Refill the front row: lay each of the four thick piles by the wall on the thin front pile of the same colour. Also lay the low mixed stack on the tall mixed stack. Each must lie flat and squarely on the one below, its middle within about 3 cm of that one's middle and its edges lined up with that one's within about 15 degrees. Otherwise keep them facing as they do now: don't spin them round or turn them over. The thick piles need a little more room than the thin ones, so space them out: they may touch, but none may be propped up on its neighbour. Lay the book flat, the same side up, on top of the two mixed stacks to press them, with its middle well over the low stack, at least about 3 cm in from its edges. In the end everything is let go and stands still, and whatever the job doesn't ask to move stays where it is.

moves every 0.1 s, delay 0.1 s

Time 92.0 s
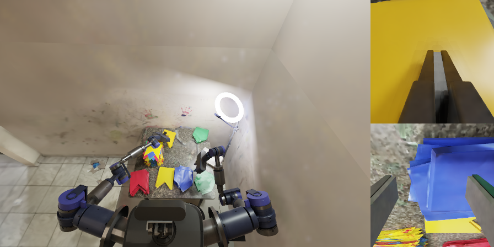C551 R522806377469595505489502401050e571789313 L459831475538572558584499446000e380759357

L500504499
L500500500
L500500500
L499503499
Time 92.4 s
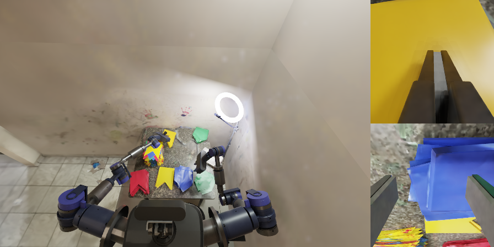C551 R522806377469595505489502401050e571789313 L459831475538572558584500446000e381759357

L499502499
hold
L505502498
L511502497
L509501497
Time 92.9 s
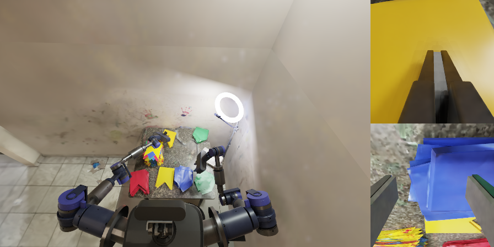C551 R522806377469595505489502401050e571789313 L461831475538572558584500446000e383758357

L509501498
L511502499
L512501499
L512501498
